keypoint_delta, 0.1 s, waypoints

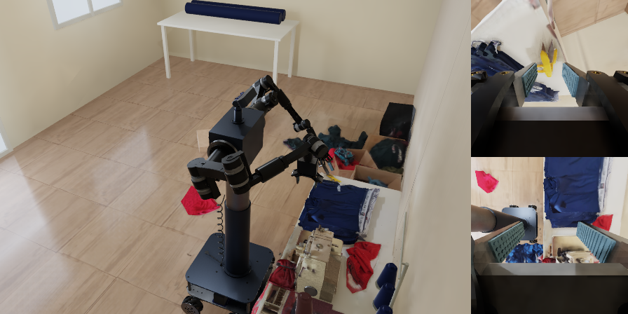R 359 1221 1513, 12 95 28, 92 0 -39, 83. L 623 1530 2042, 44 75 -49, 74 0 67, 42. Camera 1574, 0 57 82, 100 0 0

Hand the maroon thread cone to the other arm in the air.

R501500501494500501502500496 L498488501530501526471501473
